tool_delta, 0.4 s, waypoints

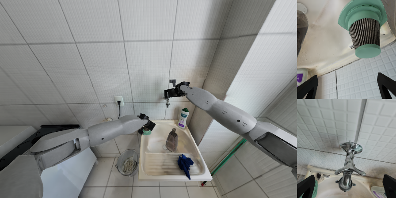R 176 345 618, -14 62 77, 99 0 17, 89. L -6 619 533, 23 85 48, -79 -13 60, 82. Base. Camera 779, -1 53 85, 100 2 0

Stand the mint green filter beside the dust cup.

R500500500500500500500 L500518501499508502502 B500500500
